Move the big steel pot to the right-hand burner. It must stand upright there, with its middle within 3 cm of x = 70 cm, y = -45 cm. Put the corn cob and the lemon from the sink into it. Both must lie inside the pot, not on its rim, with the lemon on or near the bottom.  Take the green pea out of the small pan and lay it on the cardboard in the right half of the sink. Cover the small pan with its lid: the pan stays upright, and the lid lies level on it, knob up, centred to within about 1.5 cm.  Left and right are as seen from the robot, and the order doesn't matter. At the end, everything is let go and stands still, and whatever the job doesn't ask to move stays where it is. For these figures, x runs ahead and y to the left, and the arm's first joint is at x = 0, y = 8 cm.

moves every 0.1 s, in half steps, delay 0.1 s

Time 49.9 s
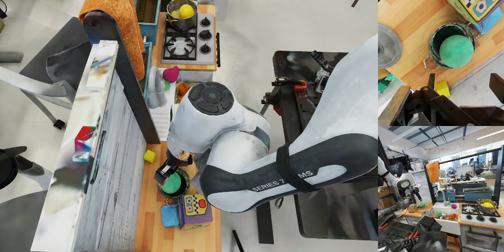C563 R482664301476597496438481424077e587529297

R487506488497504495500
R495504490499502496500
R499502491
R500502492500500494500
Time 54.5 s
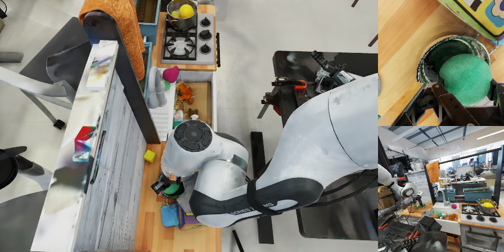C563 R480688298480598498430484431055e582549295

R525402501
R521382513500494500490
R522376530500490500490
R541402570501478498490
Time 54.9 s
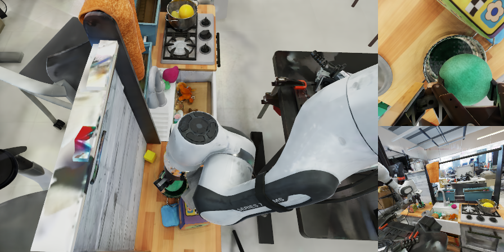C563 R482679298480598497431484430055e583542295

R558430602501470498490
R573460628501462498490
R576476637500458500490
R569482639497458501490
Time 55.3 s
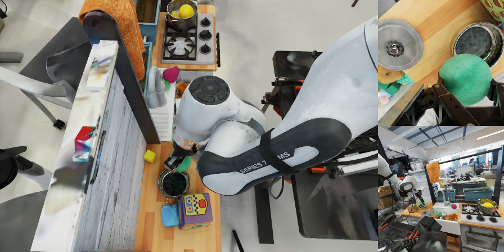C563 R491672316482598495445486418055e584529306

R560480636497456503490
R546478634497456503490
R538478633499456504490
R528484637499458504490
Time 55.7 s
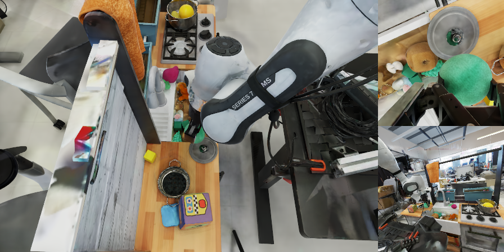C563 R500673338485598490465485408055e582524323

R521492639499458504490
R512504642499462502490
R504514648499464502490
R496528652499470502490
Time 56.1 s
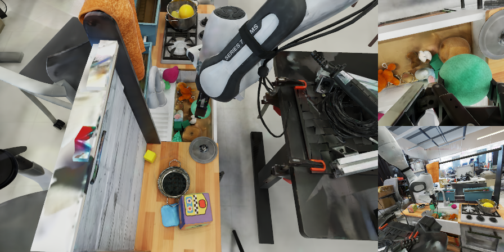C563 R505674356486598487482484403055e582523337

R489544656499476502490
R494556641500482500490
R498562625500488500490
R496554591502492501490
